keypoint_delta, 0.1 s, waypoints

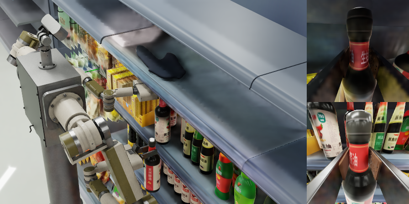R -5 1276 1663, 87 1 49, 49 -1 -87, 33. L 82 1119 1948, 97 2 25, 25 -1 -97, 33. Camera 1343, 0 53 85, 100 0 0

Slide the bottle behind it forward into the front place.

R501500499514499473482499531 L488500495491500529509499465
